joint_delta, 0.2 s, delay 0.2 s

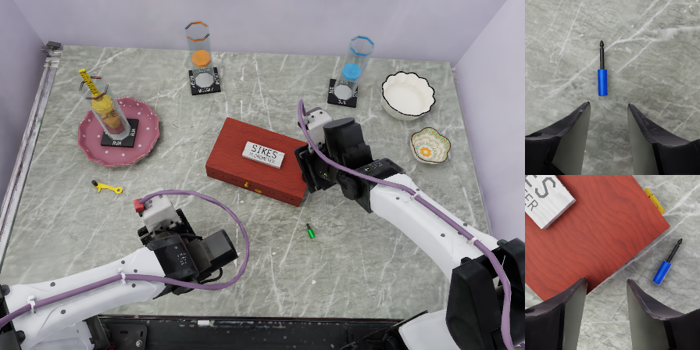R joints 25 94 60 -18 -4 -6, 357 -133 80, 53 32 -78, 52 -85 1, 38. L joints -58 82 45 -50 -47 -90, 202 163 62, 64 35 -68, 52 -85 4, 37. Camera 11 12 851, 40 -4 -92, 1 -100 5

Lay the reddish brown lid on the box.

R464440337705661658499 L500511514468471490501
